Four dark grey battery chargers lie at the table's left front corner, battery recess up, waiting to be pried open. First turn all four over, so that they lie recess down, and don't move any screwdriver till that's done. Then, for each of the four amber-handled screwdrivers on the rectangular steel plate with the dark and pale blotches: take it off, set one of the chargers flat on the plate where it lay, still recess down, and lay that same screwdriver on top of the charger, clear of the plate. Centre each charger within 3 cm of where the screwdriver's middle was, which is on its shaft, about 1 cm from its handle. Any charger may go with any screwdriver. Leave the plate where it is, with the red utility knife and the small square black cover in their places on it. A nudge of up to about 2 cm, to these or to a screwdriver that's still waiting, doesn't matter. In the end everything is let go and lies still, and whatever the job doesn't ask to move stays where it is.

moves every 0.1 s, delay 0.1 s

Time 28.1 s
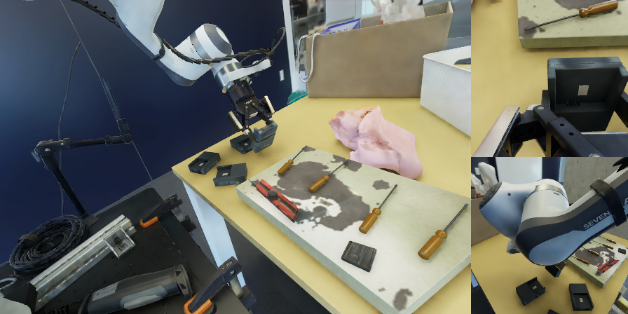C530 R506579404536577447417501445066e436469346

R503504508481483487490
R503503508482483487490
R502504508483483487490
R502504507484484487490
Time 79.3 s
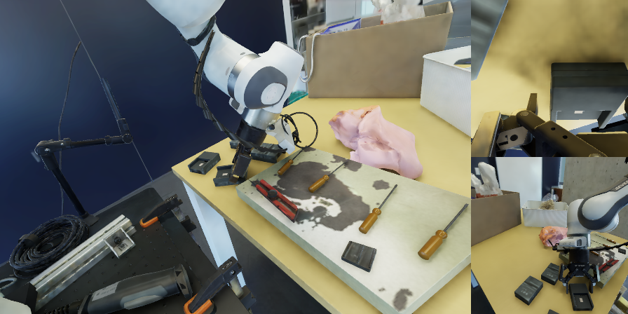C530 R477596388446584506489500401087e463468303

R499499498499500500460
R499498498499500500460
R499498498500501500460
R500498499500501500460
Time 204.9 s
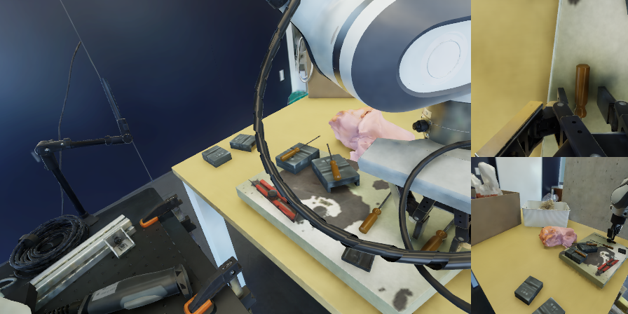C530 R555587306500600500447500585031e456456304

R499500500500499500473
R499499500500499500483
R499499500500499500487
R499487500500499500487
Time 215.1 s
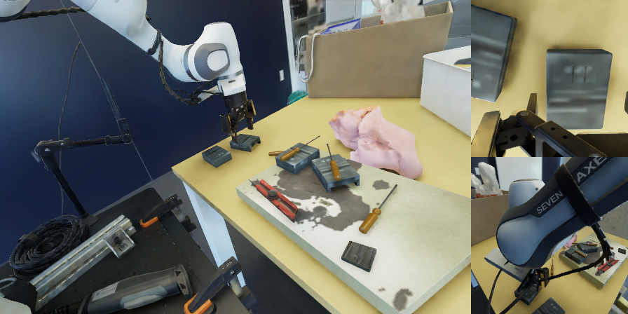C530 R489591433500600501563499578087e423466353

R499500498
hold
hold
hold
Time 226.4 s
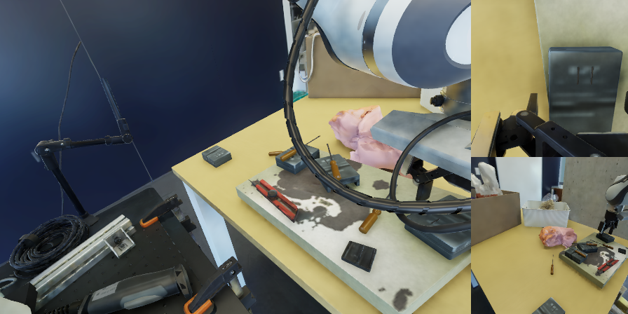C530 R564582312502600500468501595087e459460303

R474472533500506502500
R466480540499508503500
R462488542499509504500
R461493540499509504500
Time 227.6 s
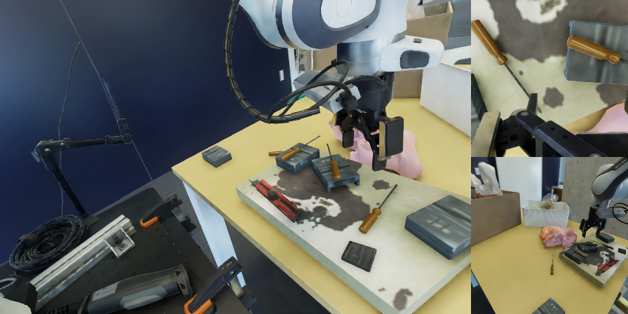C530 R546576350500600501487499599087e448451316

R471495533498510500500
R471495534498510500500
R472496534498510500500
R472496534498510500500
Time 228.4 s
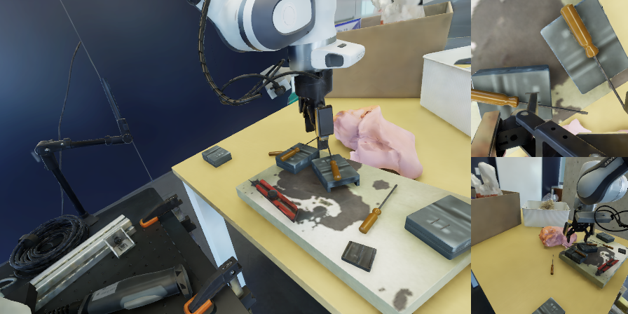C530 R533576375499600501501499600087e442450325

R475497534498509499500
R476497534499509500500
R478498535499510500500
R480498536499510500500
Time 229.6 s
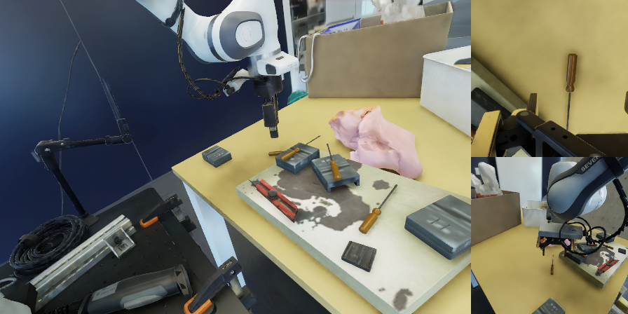C530 R514581406500600500519500598087e435456338

R503522500499503500500
R503518501499503500500
R503514501
R503512502500503500500
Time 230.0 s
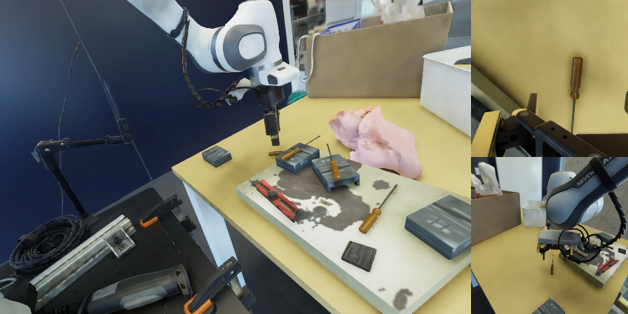C530 R514587405500600499519501598087e436459340

R502512501500503500500
R502512501500503500500
R501513501500503500500
R501511501500503500500
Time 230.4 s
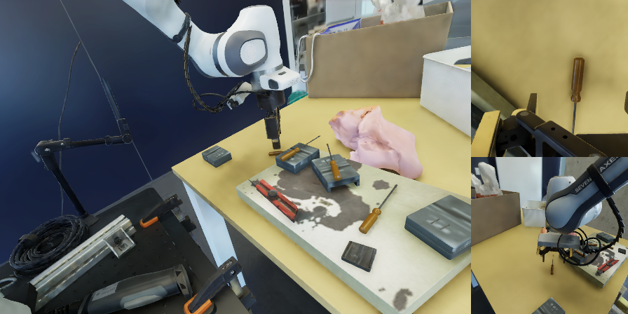C530 R515589405500600499519501598087e437461341

R501508501501503500500
R501506502501503501500
R501504502501503501500
R500503502501503501500
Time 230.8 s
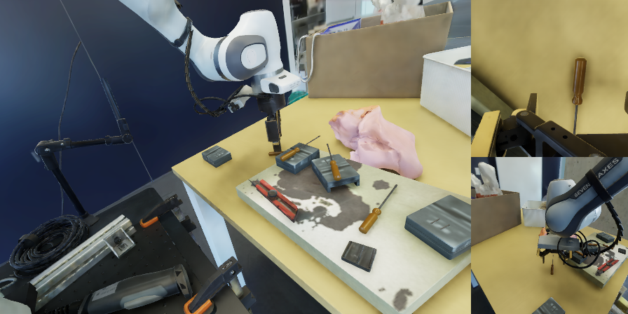C530 R515591405501600499519501598087e437462341

R500503502501503501500
R499503502500503501500
R500502501
hold
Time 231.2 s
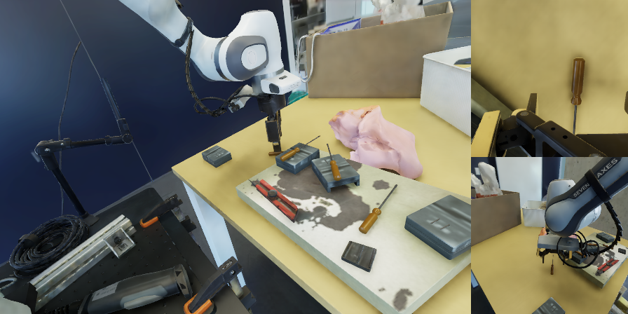C530 R515591406500600500521500598087e437462341

hold
hold
hold
R498499499
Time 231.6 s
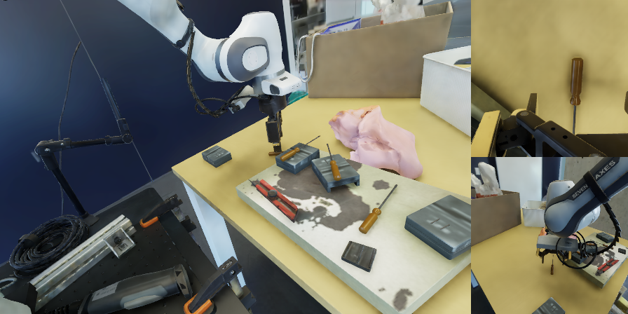C530 R515592406500600500522500598087e437463341

R498499499
R497499499
R498500499
hold
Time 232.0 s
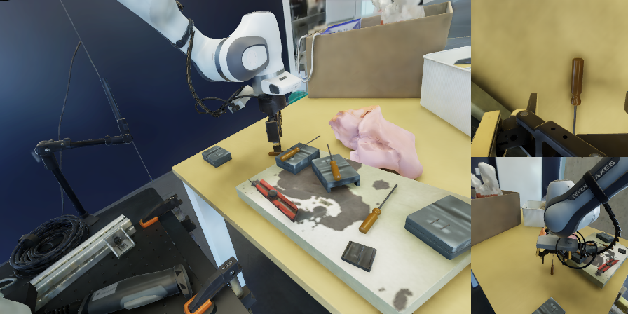C530 R515591406500600499522501598087e437463342

hold
hold
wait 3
R500504500501500500460
R500508501501500500460
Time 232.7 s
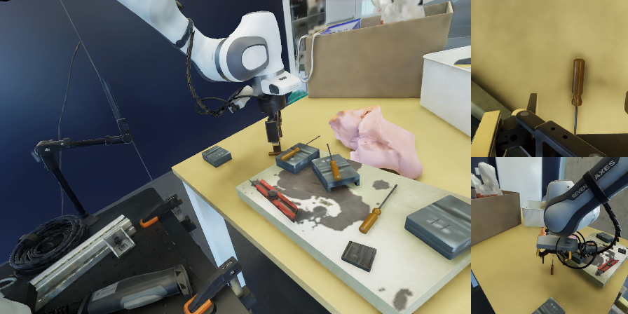C530 R515591406500600499522501598084e437463342

R500512501501500500460
R500513501501500500462
R502512502501500499472
R503511504501500499482
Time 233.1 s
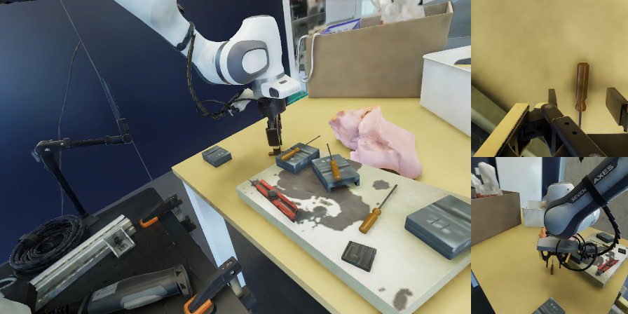C530 R514594405499600498523502597049e437464342

R504511505501500499491
R504511505
R503509504
R503506504
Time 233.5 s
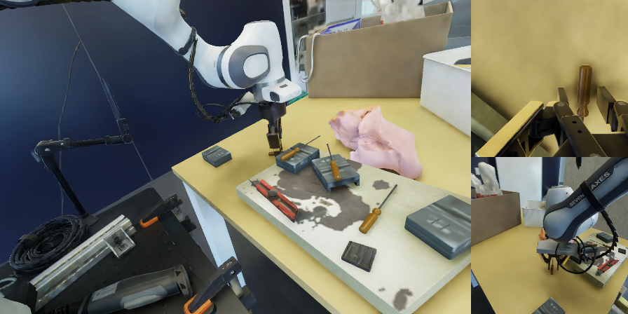C530 R514597405498600498522503597036e438466343

R503503504
R504502504
R503501504
R503502504
R503502503
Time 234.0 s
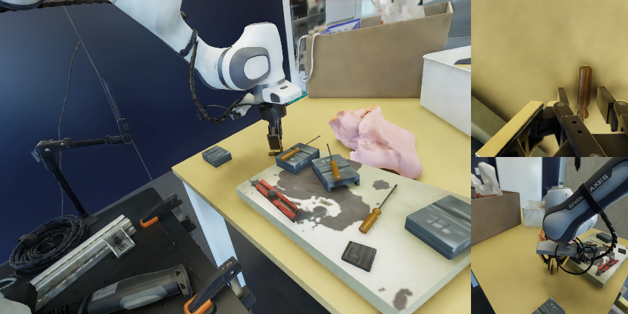C530 R514597405499600498522502597036e438467343

R502502503
R501502502
hold
hold
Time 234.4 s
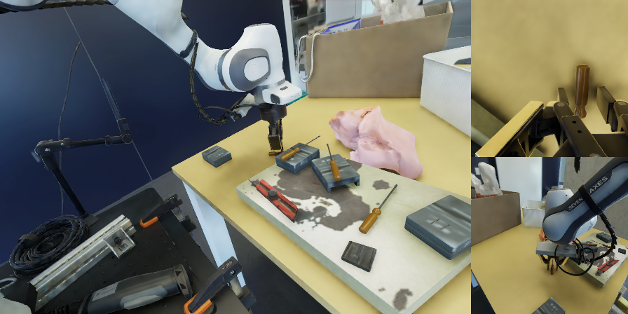C530 R515598406500600499523501597036e438467343

hold
hold
hold
R500499500500499500464
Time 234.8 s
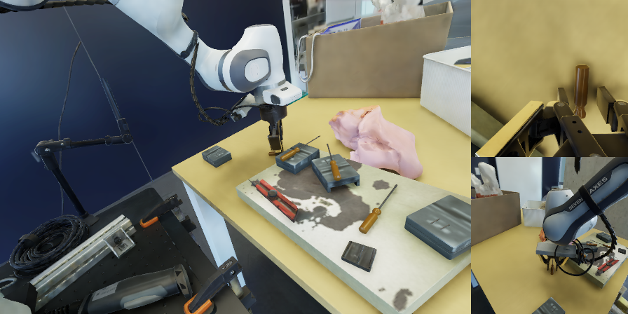C530 R515598406500600499523501597036e438467343

R500500500500499500464
R500499500500499500467
R500499499500499500477
R500499499500499500486
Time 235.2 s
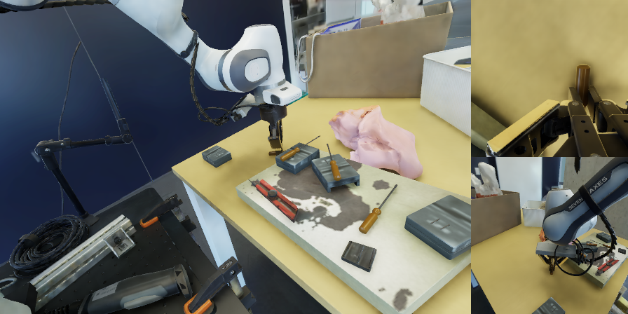C530 R515598406500600499523501597013e438467343

R500498499500499500487
R500487499500499500487
R500476499
R499456499
R498440497
R495427493
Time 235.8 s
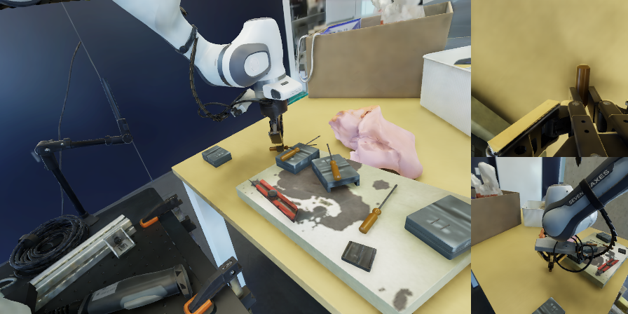C530 R517591409501600502523498597013e437463341

R492421489497499502490
R490420486497500502490
R488422485497500502490
R490426480496499501490
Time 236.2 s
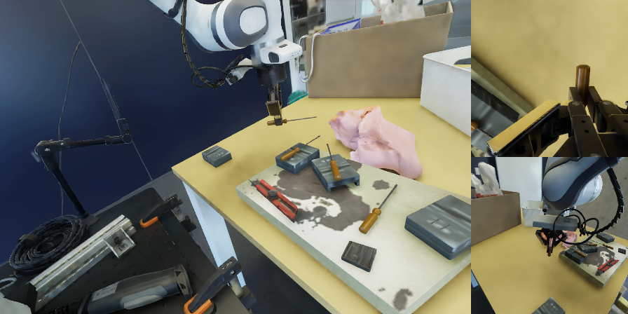C530 R518571410501600503522497598013e435455338

R492430476496499501490
R498450464496497501490
R503467454496495501490
R506483448496494502490
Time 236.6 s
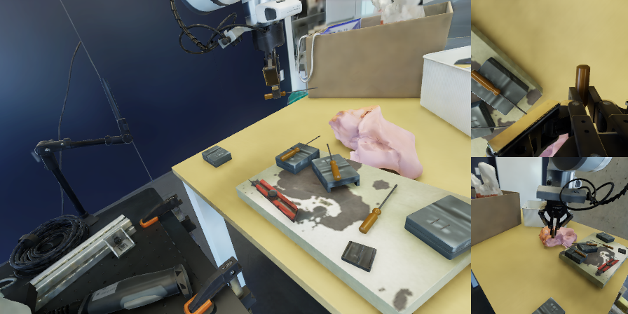C530 R519551406501600503520497598013e431446332

R508493444496493502490
R509496444497492502490
R508496447497492501490
R509495448498492501490
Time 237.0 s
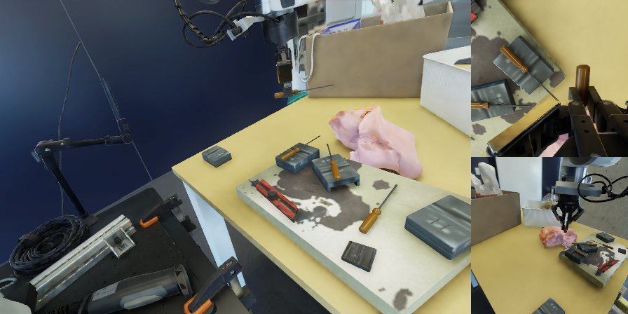C530 R526550390500600501514499599013e432442326

R510495450499491500490
R510495451499491500490
R511495451499492500490
R512495451499492500490
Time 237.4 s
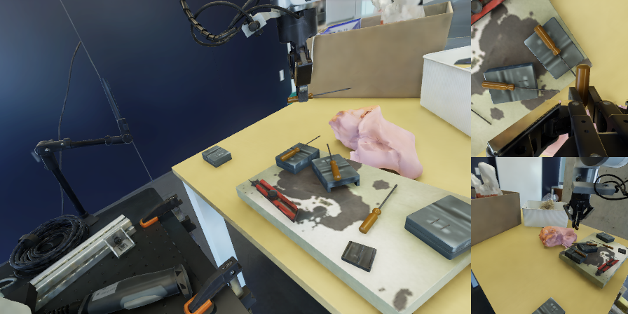C530 R531549377499600500506500600013e434440321

R512495453499492499490
R512496453500492499490
R513496453500491499490
R512496454500491499490
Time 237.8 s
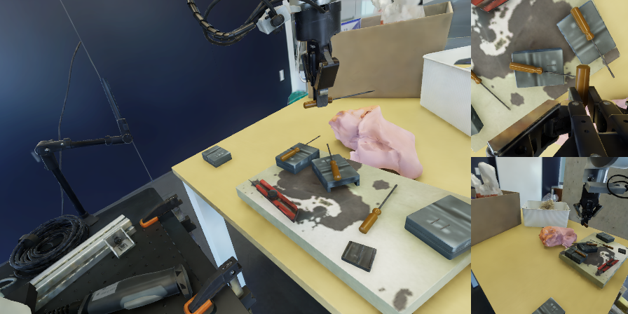C530 R537549363499600500499500600013e436439317

R513496454500492499490
R513495454500492499490
R512495456500492500490
R513495455500492500490
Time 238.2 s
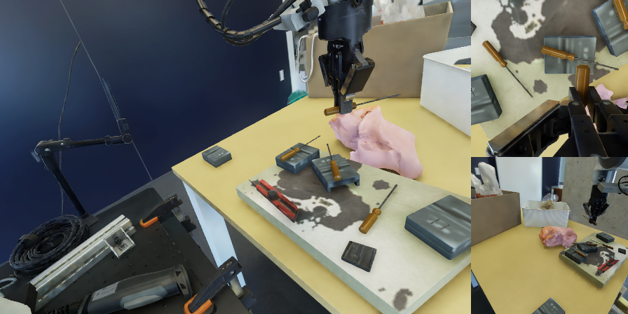C530 R542549352500600500492500600013e438439313

R513496455500492500490
R513496457500492500490
R514495457500492500490
R516495458500492500490
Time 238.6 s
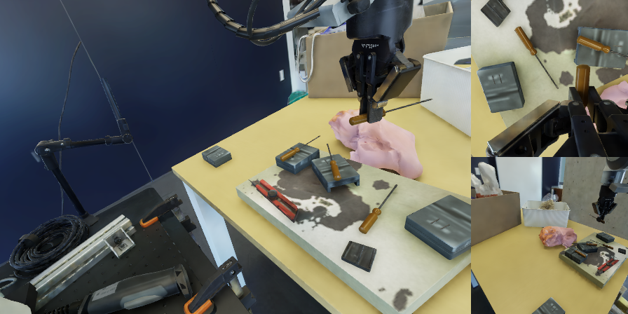C530 R547550336500600500484500599013e440439308

R517495459500492500490
R518497459500492500490
R519500458500492501490
R519503460500492501490
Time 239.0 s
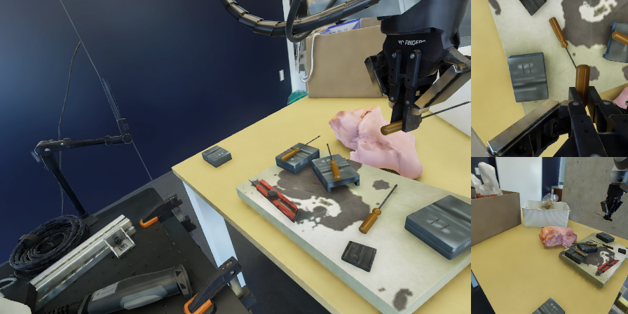C530 R553548323501600500476501597013e442439304

R518514464500493502490
R517524468500493502490
R514527475500494502490
R511535486500496501490
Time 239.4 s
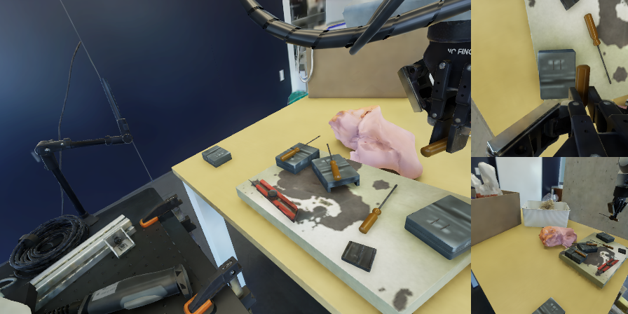C530 R557553311500600499470501595013e446442301

R509541496
R507540503
R506540505
R506535504
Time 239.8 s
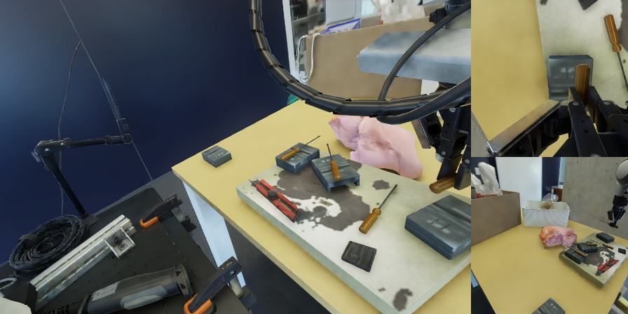C530 R557565310499600499469501595013e450447302

R506530502
R506520501
R506516501
R506513501
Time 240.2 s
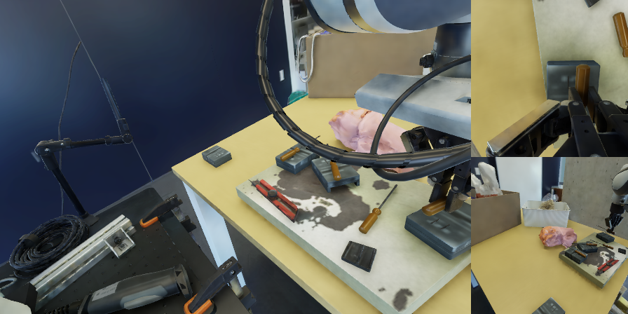C530 R558573310499600498469501595013e453451302

R505512501
R505511501
R505510501
R505510502
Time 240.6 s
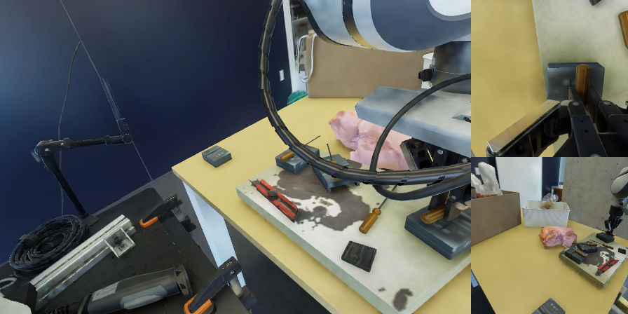C530 R558577310499600499469501595013e454453303

R505510502
R505510502
R505508501
R505505501
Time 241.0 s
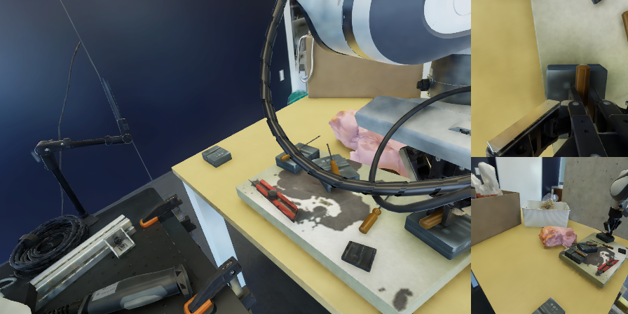C530 R558579310499600499469501595013e455454303

R505502501
R504501501
R504500501
R502501500
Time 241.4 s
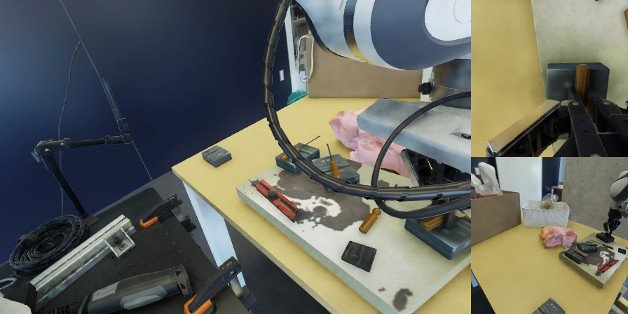C530 R558580310500600499468501595013e456455303

hold
hold
hold
hold
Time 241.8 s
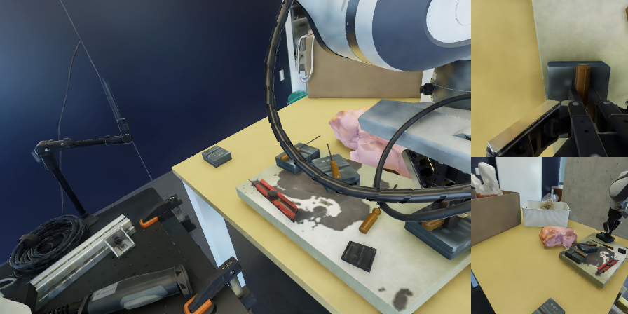C530 R559580310500600499468501595013e456455303

hold
hold
R500499500500500500527
R500499500500500500527
R500498500500500500526
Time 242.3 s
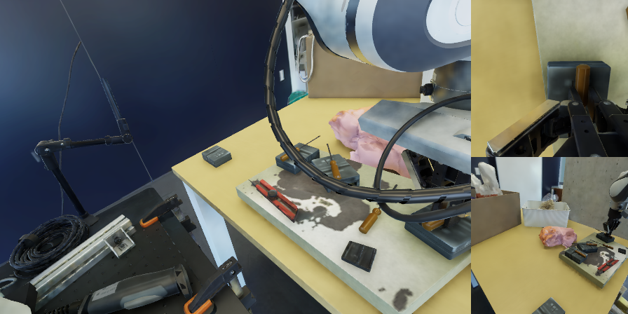C530 R559580310500600500468501595023e456455303

R499498500500500500517
R496487501500499501508
R494476502500498501500
R481472509500491501500
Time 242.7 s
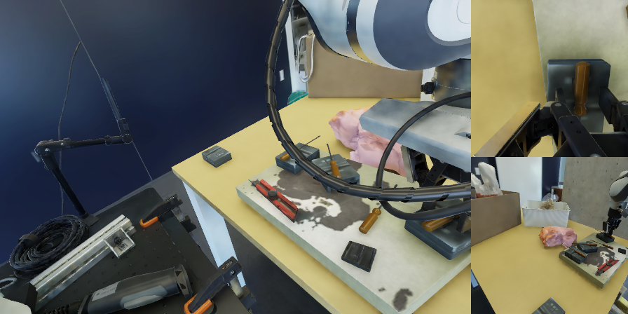C530 R560579310501600500467501595040e455454303

R466472515500485502500
R451480521499480502500
R444488522499478503500
R452493515498483502500
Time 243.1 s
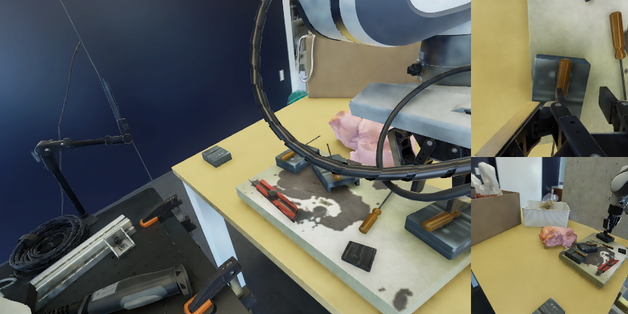C530 R554574316501600501452499588040e452449303

R459500510498486501500
R466504505498488500500
R470507504498489500500
R473506503498490500500
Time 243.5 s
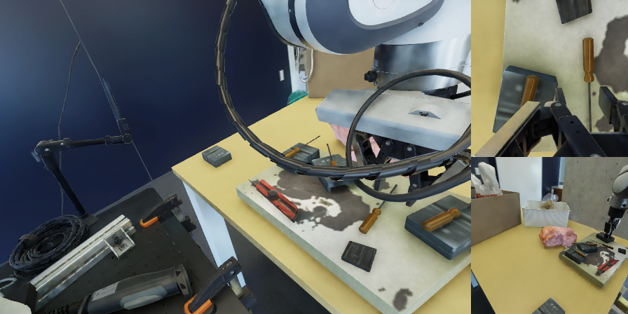C530 R546576320500600501442499581040e448445303

R478502502498493500500
R483501500498495500500
R487501499499497499500
R489502498
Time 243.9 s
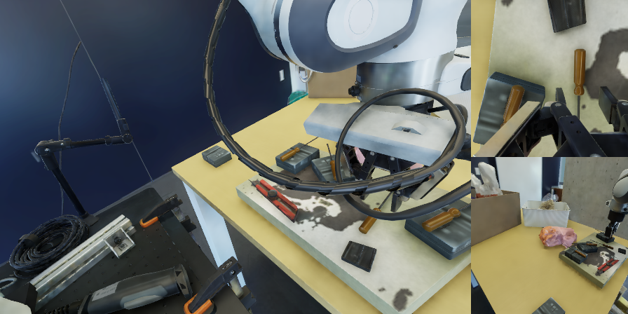C530 R543579321499600501437499578040e448445304

R489503498
R490505498
R491505498
R492503498
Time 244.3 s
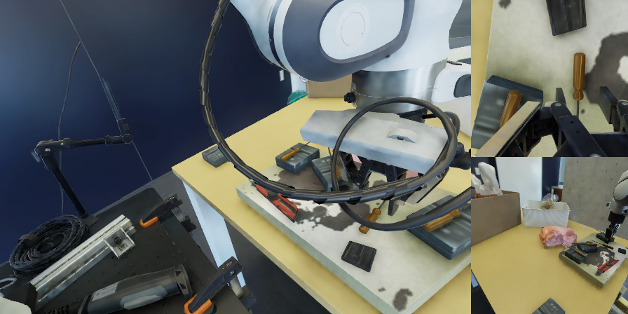C530 R542580321500600501437499578040e448445304

R494502498
R494501499
R495500499
R495500499
R495500499
R495500499
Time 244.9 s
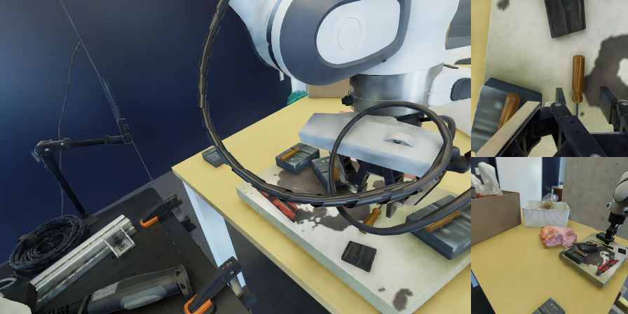C530 R541581321500600501437499578040e448445304

R496499498
R497498498
R498497499
R498496499
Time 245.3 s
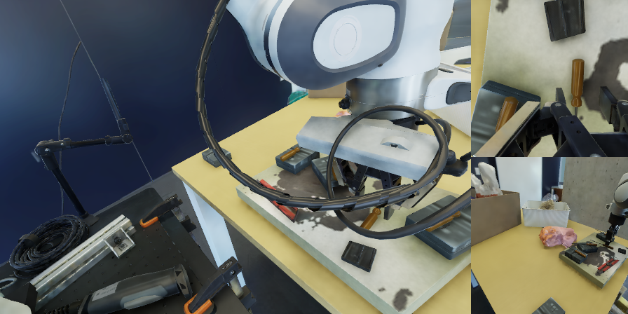C530 R540582321500600500436500577040e448445304

R499496500
R499497500
hold
hold
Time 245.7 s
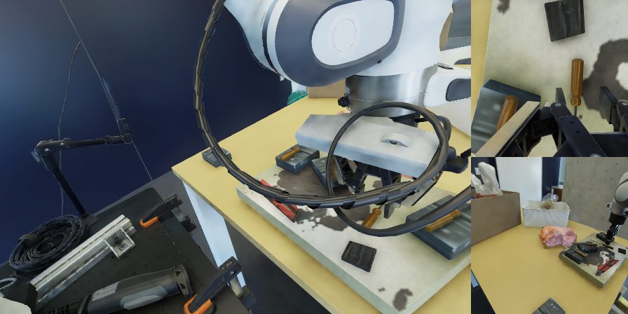C530 R540581321500600500436500577040e447444304

hold
hold
hold
hold
R500506500499499501500
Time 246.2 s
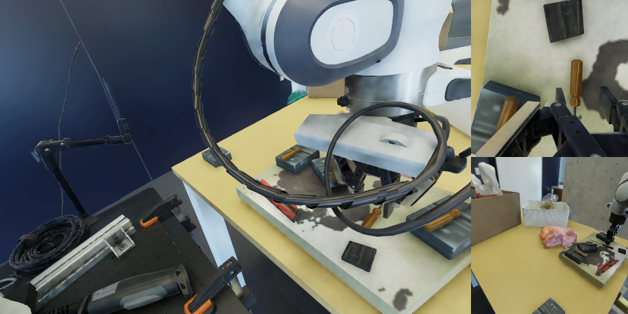C530 R540581321500600500436500577040e447444304

R500510500
R501513500
R502515501
R503515501500499500500
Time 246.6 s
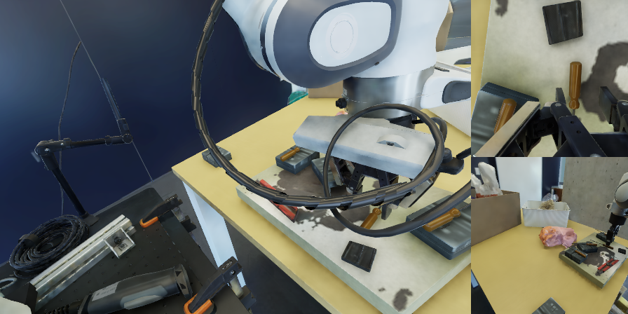C530 R539582321499600500436500577040e448445304

R504516501
R506516500
R506516500
R506513500
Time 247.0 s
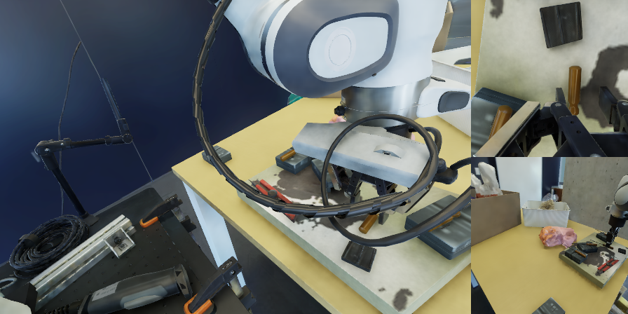C530 R538584321499600500436500577040e448446304

R506511501
R507508501
R507507501
R507506501
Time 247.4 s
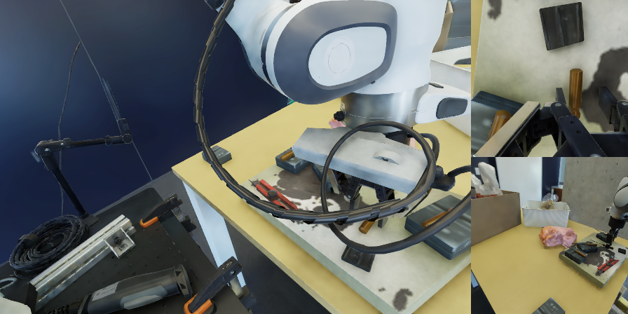C530 R538585321499600500436500577040e449446304

R507507501
R506506501
R506505501
R505503501
R503501500
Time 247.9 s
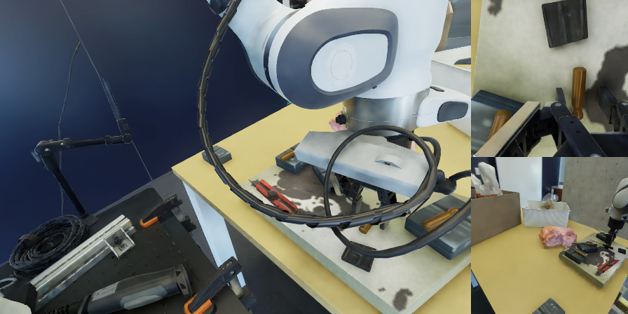C530 R540587321500600500436500577040e450447304

hold
hold
hold
hold
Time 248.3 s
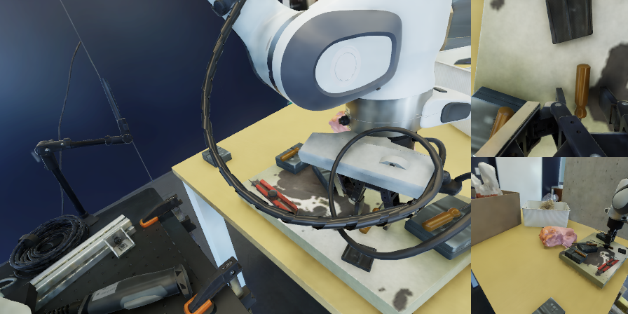C530 R540587321500600500435500576040e450448304

R498499501
R498499501
R498499501
R498499501
R498499500
R498499500
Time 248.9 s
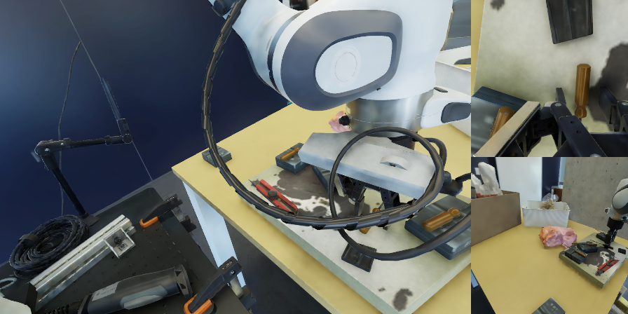C530 R540587321500600500435500576040e450448304

R498499500500500500460
R498500500500500500460
R498499500500500500463
R498499500500500500473
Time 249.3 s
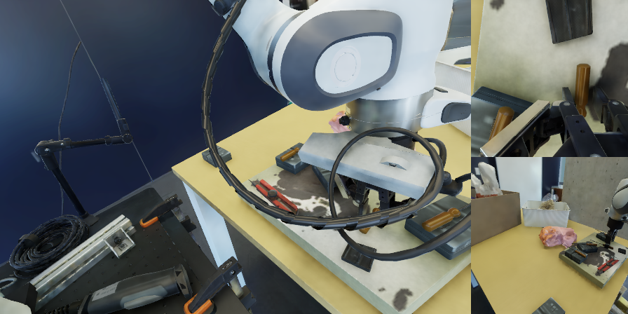C530 R540587321500600500435500576022e450448304

R498499500500500500483
R498498500500500500487
R498487500500500500487
R498476500500500500487
R497463501500499500490
